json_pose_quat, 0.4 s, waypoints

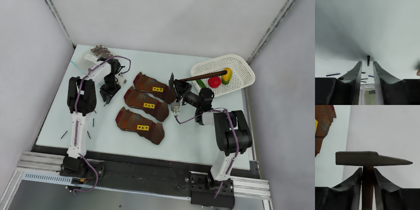R 453 -98 164, 49 87 -8, 5 6 100, 20. L 392 279 17, -20 9 -98, -45 -89 0, 20. Camera -91 -43 955, 46 3 -89, 10 -99 2
{"right": {"position": [0.453, -0.098, 0.164], "rotation": [0.168, 0.193, 0.709, 0.657], "gripper": 0.020}, "left": {"position": [0.392, 0.279, 0.017], "rotation": [0.023, -0.967, 0.228, 0.107], "gripper": 0.020}}

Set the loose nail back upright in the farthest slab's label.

{"right": {"position": [0.453, -0.099, 0.164], "rotation": [0.167, 0.192, 0.711, 0.656], "gripper": 0.000}, "left": {"position": [0.389, 0.279, 0.006], "rotation": [0.021, -0.967, 0.229, 0.110]}}
